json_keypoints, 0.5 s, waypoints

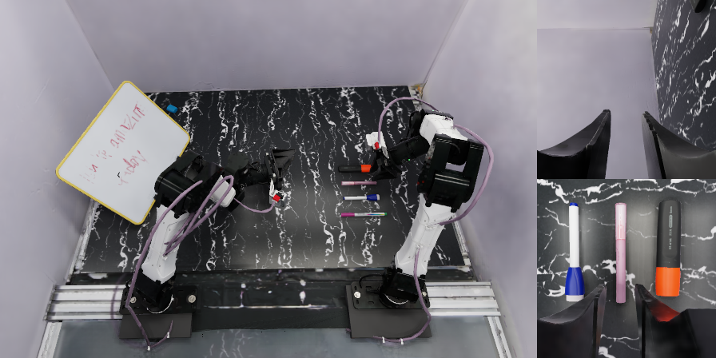R 362 -311 63, -2 72 -70, 100 1 -1, 29. L 394 -56 108, 23 -97 0, -1 0 -100, 29. Camera -192 24 970, 51 -1 -86, -1 -100 0
{"right": {"points": [363.5, -397.4, 146.5, 337.3, -311.5, 63.3, 386.0, -311.1, 62.6]}, "left": {"points": [366.2, 60.7, 107.7, 394.2, -56.0, 83.2, 394.5, -56.0, 131.9]}}

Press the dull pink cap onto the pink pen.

{"right": {"points": [359.0, -396.5, 172.1, 334.9, -310.7, 88.2, 383.3, -310.5, 88.4]}, "left": {"points": [364.4, 59.1, 107.2, 392.2, -57.4, 81.5, 392.7, -57.7, 131.2]}}
